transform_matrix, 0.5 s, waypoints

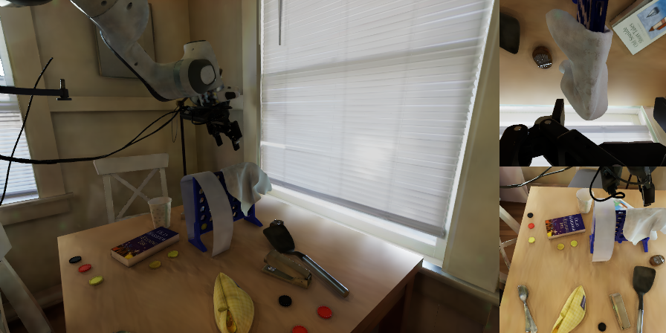R 751 155 325, 37 7 -93, -1 100 7, 87. Camera 181 -517 461, 69 69 -23, 70 -71 -1
matrix: -0.928 -0.005 0.373 0.751 0.021 0.998 0.066 0.155 -0.373 0.069 -0.925 0.325; gripper: 0.087

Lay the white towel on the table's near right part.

matrix: -0.928 -0.003 0.372 0.813 0.023 0.998 0.064 0.145 -0.371 0.068 -0.926 0.256; gripper: 0.074
